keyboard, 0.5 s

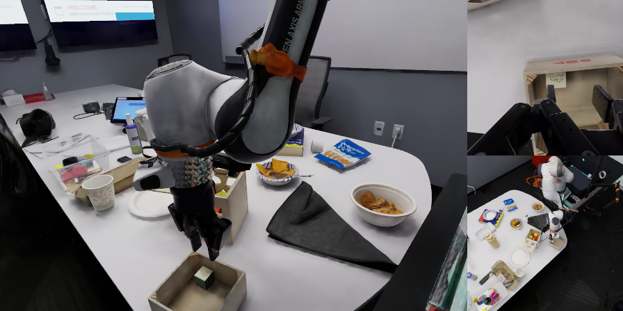R -87 379 392, 3 100 2, 80 -1 -60, 44. Camera 483, -3 42 91, 100 8 0

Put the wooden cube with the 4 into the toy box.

> d1 f6 s1 q1
